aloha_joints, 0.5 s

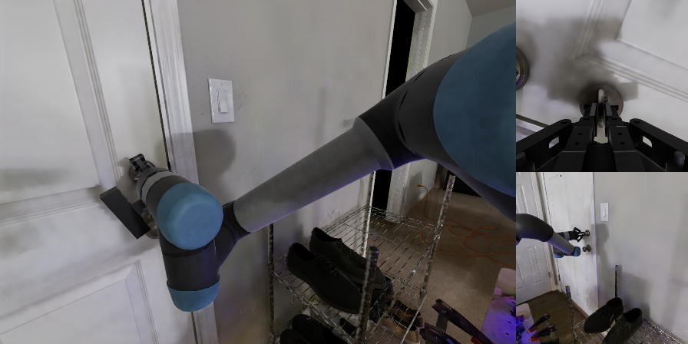R joints -143 -42 76 -214 -123 -111, 674 514 345, 100 8 -1, -2 37 93, 8. Camera 154 553 466, 79 -55 -26, -58 -81 -4
[-2.489, -0.739, 1.331, -3.727, -2.145, -1.946, 0.09]

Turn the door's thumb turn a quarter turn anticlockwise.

[-2.488, -0.741, 1.330, -3.728, -2.146, -2.016, 0.29]
